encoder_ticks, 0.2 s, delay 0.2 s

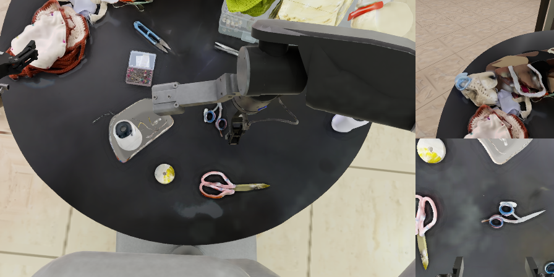R joints 112 39 -116 -117 59 60 36, 329 -87 139, 4 8 -100, 100 2 4, 68. L joints 19 49 -13 -126 -59 47 13, 457 318 154, 82 -12 -56, -15 -99 -1, 70. Camera 141 -15 841, 20 -4 -98, 0 -100 4
3318,2493,728,715,2721,2732,2460,68,2264,2601,1905,619,1381,2577,2199,70

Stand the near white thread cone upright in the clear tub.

3444,2428,582,728,2667,2713,2546,68,2264,2601,1905,619,1381,2577,2199,70
